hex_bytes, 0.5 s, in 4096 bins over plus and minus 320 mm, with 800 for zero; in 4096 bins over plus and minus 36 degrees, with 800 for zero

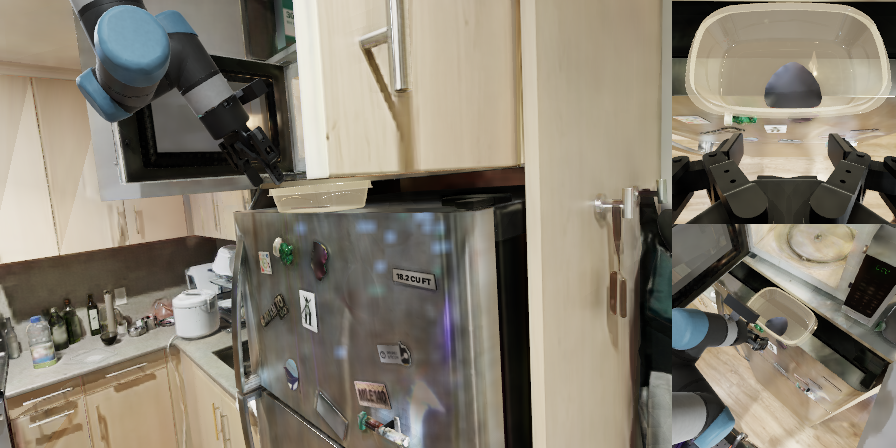R -128 -24 717, 42 84 34, 63 0 -78, 75. Camera -29, -1 10 100, 100 8 0

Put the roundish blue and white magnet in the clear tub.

5B0781AB9804B598011E2
